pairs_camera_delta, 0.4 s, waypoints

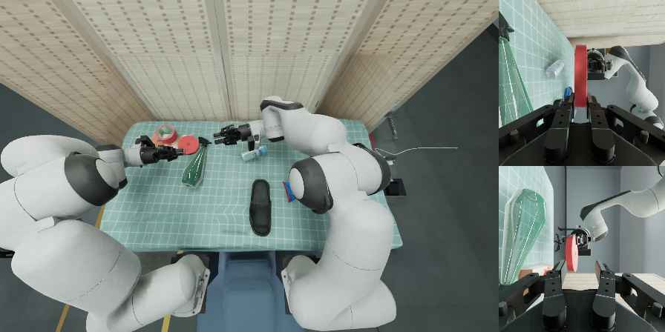R -147 -124 780, -97 23 -9, -1 -38 -92, 42. L -313 -64 781, 98 -12 15, 10 -35 -93, 15. Camera 876, -1 -38 -92

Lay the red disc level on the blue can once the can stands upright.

R: position x=+0 y=+0 z=+0 grip=-1 | L: position x=+32 y=+1 z=-26 rotation rx=-1.7 ry=+5.4 rz=-3.7 grip=-15
